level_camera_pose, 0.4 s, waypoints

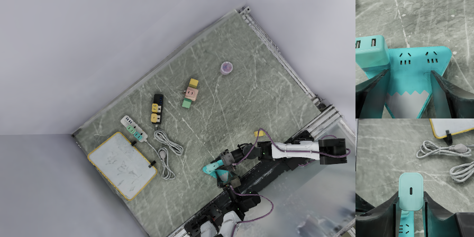R 166 1182 -125, -88 19 -43, -43 3 90, 28. L 223 1290 -164, -39 28 88, 92 2 40, 57. Camera 1347, 0 100 8, 100 0 0
R541796219412519457457503590028 L556823209461528588592502540057

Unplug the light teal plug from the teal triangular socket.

R543791223411523460459502591012 L554828204462532587592505538058
